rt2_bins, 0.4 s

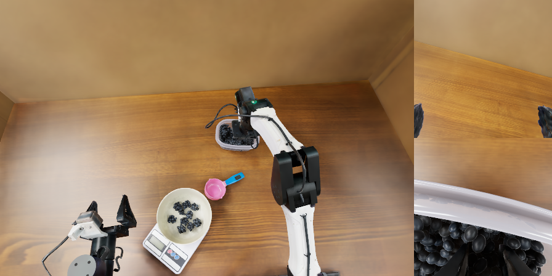R 511 -167 39, 19 0 -98, 3 -100 1, 21. L 246 259 195, 100 3 -8, 5 -97 25, 88. Camera 71 -4 865, 47 -2 -88, -7 -100 -1

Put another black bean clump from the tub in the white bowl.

0 121 140 158 134 129 119 199 128 128 128 128 128 128 0
